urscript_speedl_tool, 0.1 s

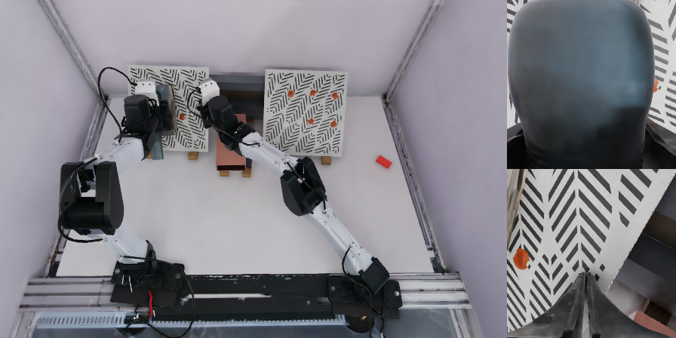R -170 799 720, -53 21 82, 84 0 55, 0. L -315 770 666, -7 40 92, 100 2 6, 65. Camera 928, 0 86 52, 100 0 0

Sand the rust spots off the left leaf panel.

speedl(in_tool([0.000, 0.000, 0.000, 0.00, 0.00, 0.00]), a=5) # right
rq_move(255) # right
speedl(in_tool([0.007, -0.003, 0.004, 0.00, 0.00, 0.00]), a=5) # left
rq_move(181) # left
